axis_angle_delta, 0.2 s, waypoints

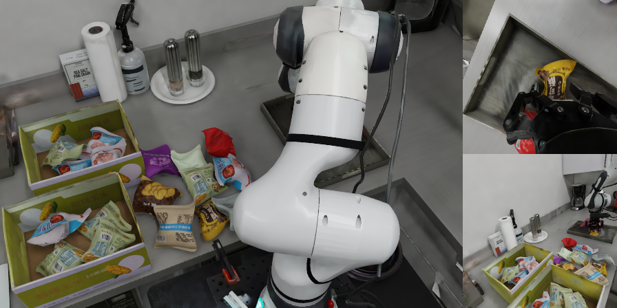R 483 -341 30, -6 15 -99, 86 50 2, 79. Camera -301 267 1103, 59 -25 -76, -40 -92 -1

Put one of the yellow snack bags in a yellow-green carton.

position: 0.2 -0.2 -0.4; rotation: -0.11 -0.97 0.20 0.5; gripper: 7.9
